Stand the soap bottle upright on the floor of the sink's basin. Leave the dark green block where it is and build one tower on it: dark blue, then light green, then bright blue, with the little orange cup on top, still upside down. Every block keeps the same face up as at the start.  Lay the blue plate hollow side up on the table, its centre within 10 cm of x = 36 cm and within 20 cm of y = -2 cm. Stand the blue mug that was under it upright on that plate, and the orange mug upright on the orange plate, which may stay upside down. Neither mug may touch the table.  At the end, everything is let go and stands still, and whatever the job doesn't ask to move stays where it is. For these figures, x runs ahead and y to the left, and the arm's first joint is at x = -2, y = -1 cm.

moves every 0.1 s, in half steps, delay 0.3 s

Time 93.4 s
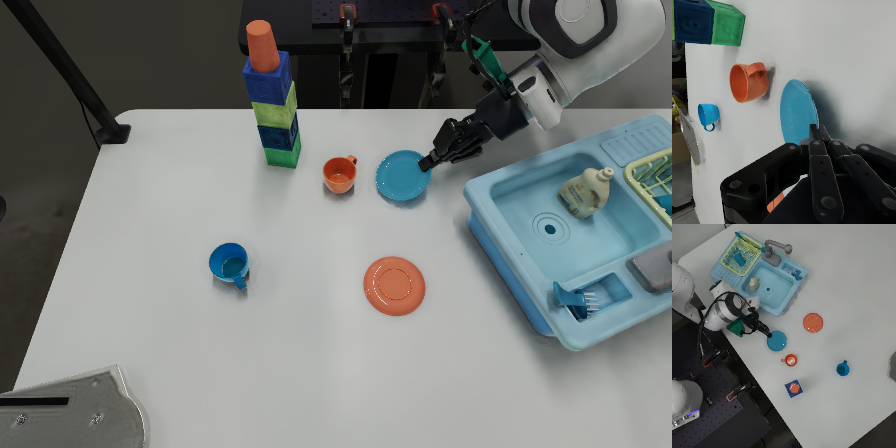C562 R535629344428567480563574522002e593485412

R479510471489504505497
R479506471489504505497
R479506471489504505497
R479506471489504505497
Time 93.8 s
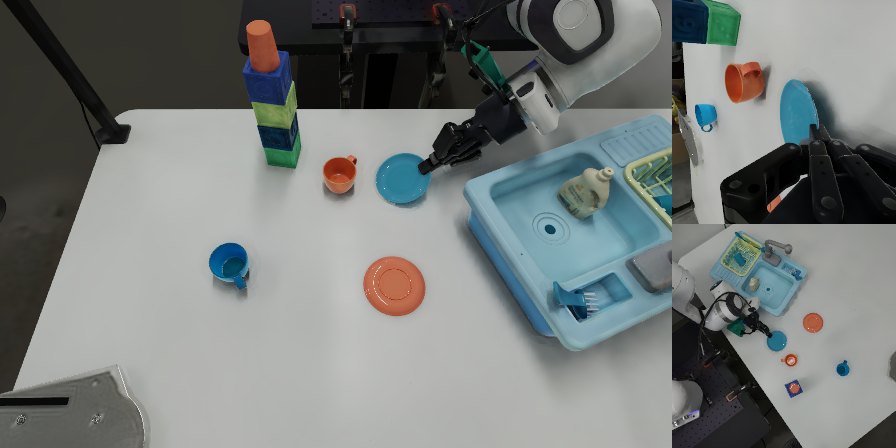C562 R535631343428567480563574522002e593487411

R479506471489504505497
R480504472492504506497
R482504479494502505497
R488502487
R495500496
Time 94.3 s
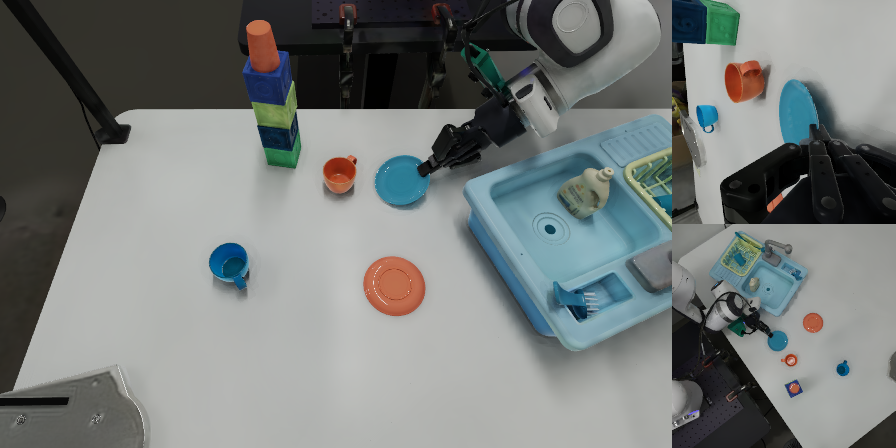C562 R534632342428566480563575519003e594488411

hold
R504498505
R504498505
R502498503
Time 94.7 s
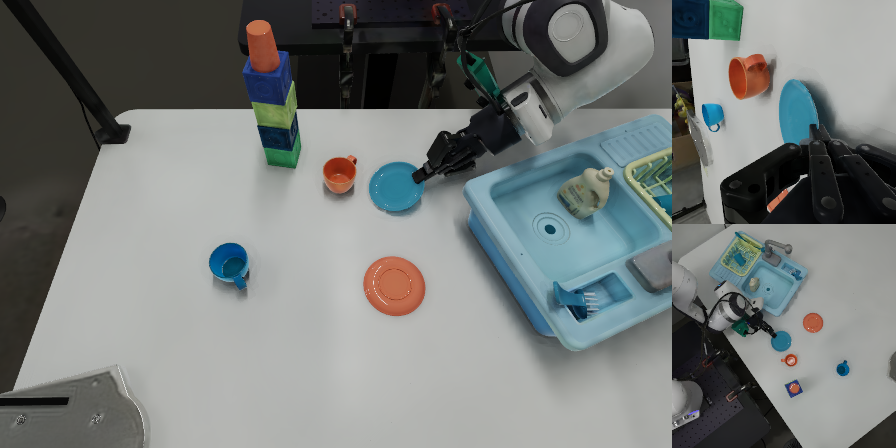C562 R532632339426564479562577517003e595491411

R502498503
R502498503
R502498503
R502498503
R502498503
R504498505502500499514
R504498505502500499514
R504496505502500499513
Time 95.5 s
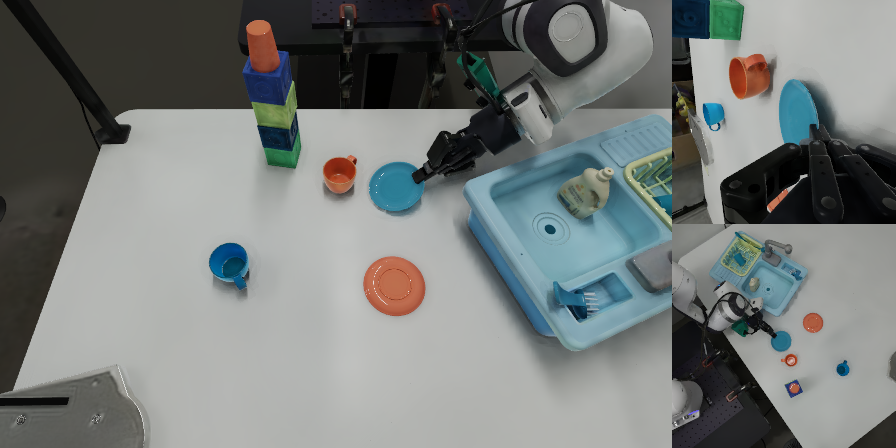C562 R532632339426563479561577517002e595492411

R501496504
R517488510
R535480517
R519448509504502495500
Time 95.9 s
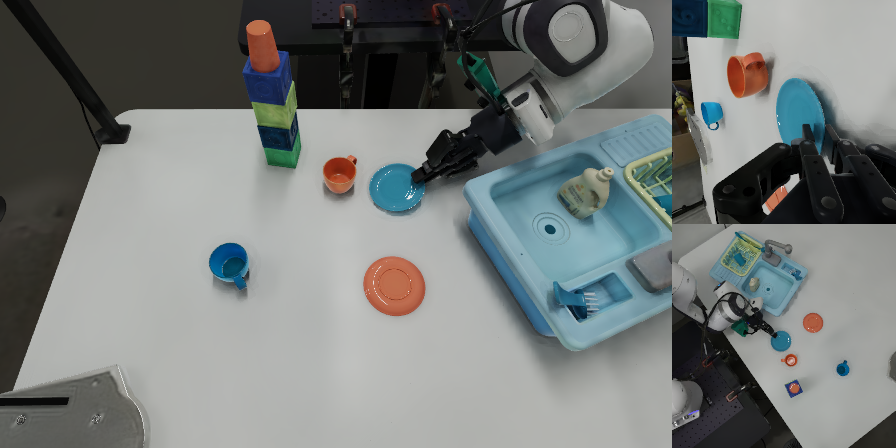C562 R532632339426564479562577517016e595492411

R494418502505502489500
R456408487508504484510
R431412476511502477510
R419434470512502472513
